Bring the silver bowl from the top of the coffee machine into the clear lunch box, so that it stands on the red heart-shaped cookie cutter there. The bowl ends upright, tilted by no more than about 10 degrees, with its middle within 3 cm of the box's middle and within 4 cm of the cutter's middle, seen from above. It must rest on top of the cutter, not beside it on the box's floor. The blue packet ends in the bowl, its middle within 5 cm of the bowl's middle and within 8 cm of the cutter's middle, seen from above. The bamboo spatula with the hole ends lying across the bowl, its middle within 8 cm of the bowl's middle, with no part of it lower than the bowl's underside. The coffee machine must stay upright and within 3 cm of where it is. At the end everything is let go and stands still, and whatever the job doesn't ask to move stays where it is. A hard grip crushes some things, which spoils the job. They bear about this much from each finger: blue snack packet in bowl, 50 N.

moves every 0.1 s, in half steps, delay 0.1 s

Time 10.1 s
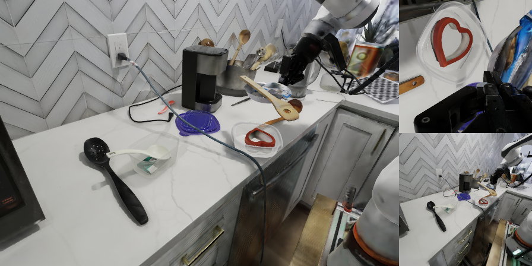C532 R564567428448578466435438457003e617488336

R499496496
hold
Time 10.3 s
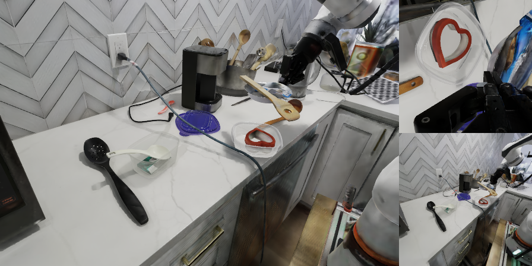C532 R564566428447578466435437457003e617488335

hold
hold
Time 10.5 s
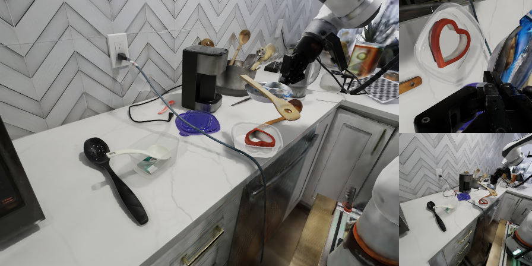C532 R564566427447578466435437457003e618488335

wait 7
R501514502
R502528501
R503560497
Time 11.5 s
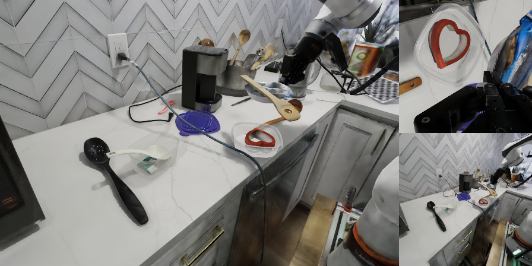C532 R564566427447578466435437457003e618488335

R504588493501498498498
R504606493
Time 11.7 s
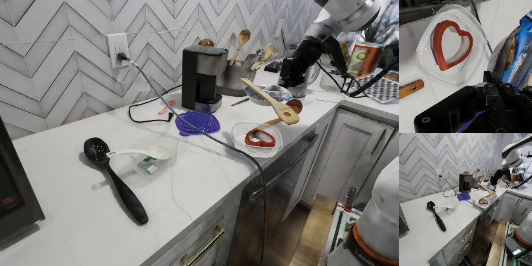C532 R564570427447578466435437458003e618488335

R504614493
R503608497
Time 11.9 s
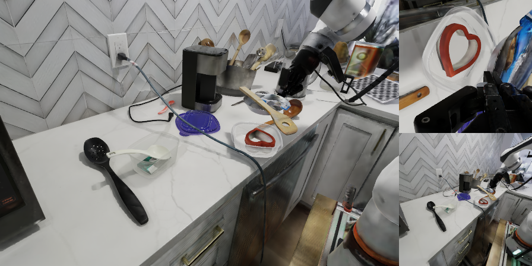C532 R565577426448578465434438458003e617488336

R501598498
R498576501
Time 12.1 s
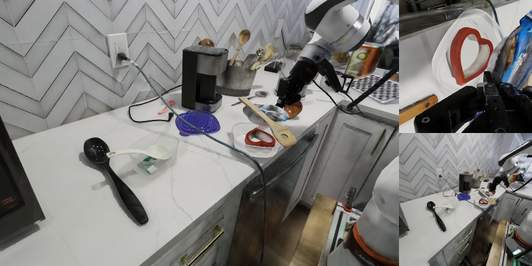C532 R565585425450579465434438457003e616488338

R494558505
R492540506502500507498
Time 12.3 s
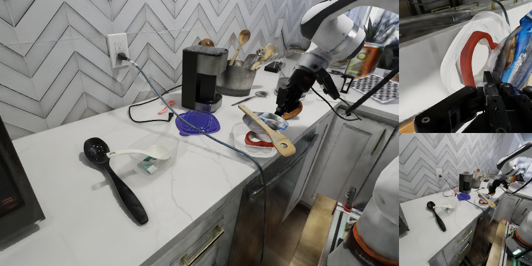C532 R566591424451579464433439457003e615488340

R491530508502502507498
R491526508502502507498
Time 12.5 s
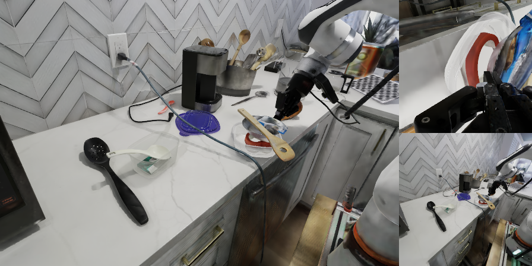C532 R566594424451579464433439457003e614488341

R491524510502502507498
R490524507502502507498
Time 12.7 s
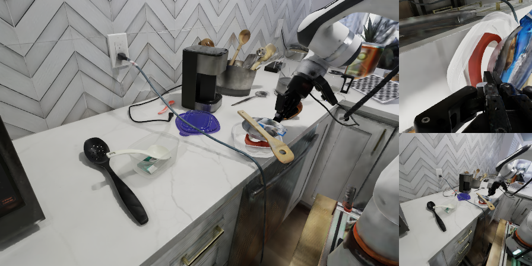C532 R566596424451579464433439457003e613488342

R489524509502502507498
R491518508502502507498
